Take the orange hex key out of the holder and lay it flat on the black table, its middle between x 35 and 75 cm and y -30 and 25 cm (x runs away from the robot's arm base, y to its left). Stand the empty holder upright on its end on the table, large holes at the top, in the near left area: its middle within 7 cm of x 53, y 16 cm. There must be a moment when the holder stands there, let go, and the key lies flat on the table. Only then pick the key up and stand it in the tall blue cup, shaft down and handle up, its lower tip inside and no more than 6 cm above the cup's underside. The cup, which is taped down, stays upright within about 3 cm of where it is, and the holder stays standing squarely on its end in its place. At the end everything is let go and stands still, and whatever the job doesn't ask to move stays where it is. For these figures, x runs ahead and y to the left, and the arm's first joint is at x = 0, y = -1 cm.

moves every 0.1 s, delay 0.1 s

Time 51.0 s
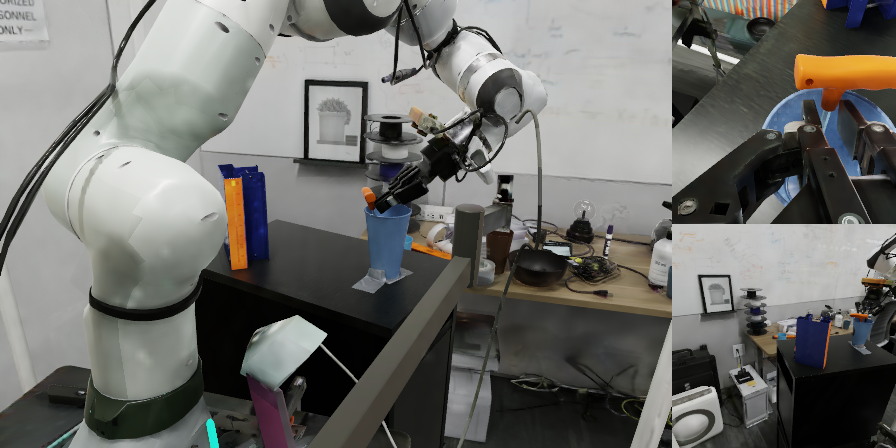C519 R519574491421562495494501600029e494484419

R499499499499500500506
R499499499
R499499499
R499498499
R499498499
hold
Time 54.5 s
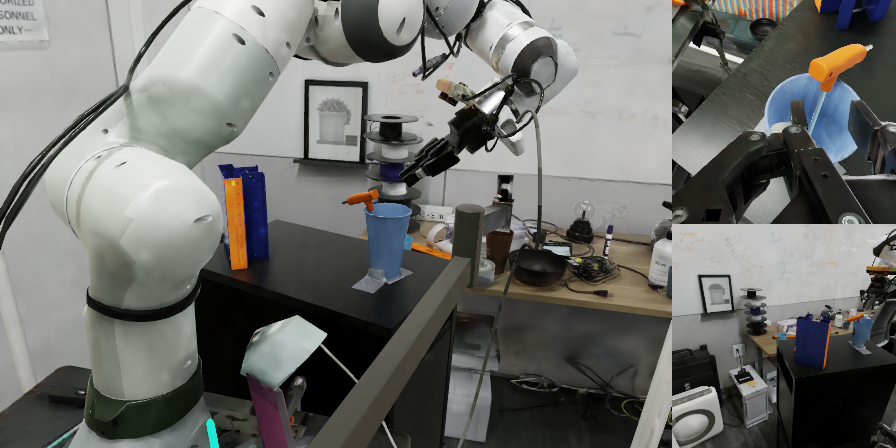C519 R531561491421562494494502600034e501491420

hold
hold
hold
hold
hold
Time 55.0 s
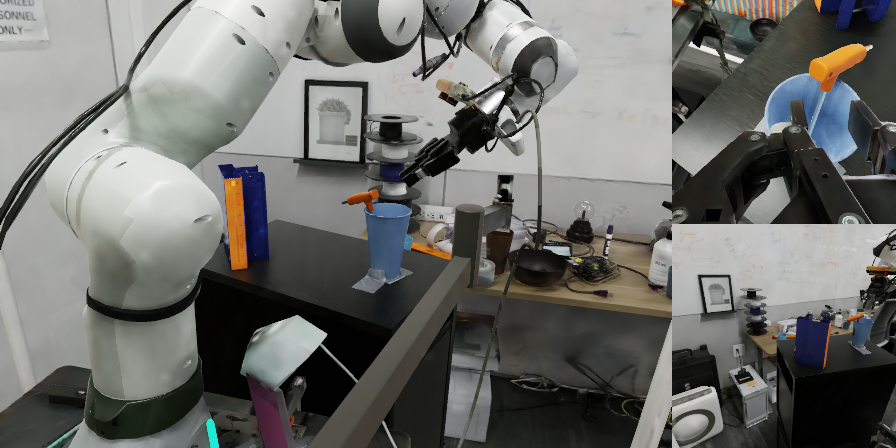C519 R531561491421562494494502600034e501491420

hold
hold
hold
hold
hold
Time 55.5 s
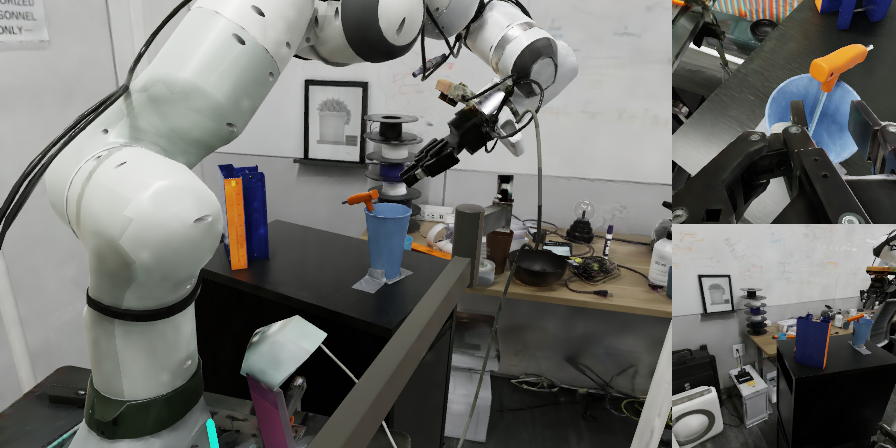C519 R531561491421561494494502600034e501491420

done
